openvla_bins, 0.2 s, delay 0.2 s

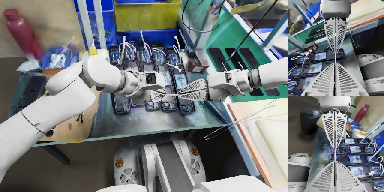R 148 -6 680, -74 18 65, -5 -98 21, 4. L 74 -6 664, 60 14 79, 5 98 -21, 3. Camera 706, 7 -56 -82

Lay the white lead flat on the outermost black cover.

128 127 128 128 128 128 0 128 127 128 129 128 128 67
